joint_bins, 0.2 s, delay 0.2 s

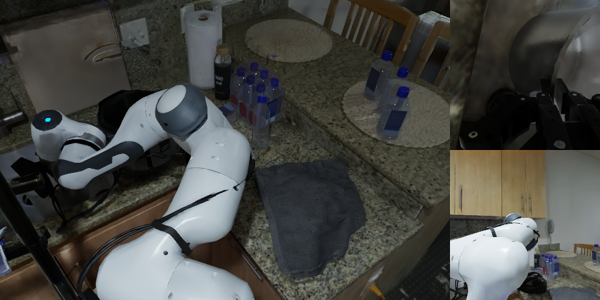R joints 23 72 64 -106 -89 134 126, 88 667 173, -2 28 -96, -5 96 28, 10. Camera -139 -229 1093, 53 47 -70, 66 -75 0

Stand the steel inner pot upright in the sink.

130 130 126 130 126 129 129 1
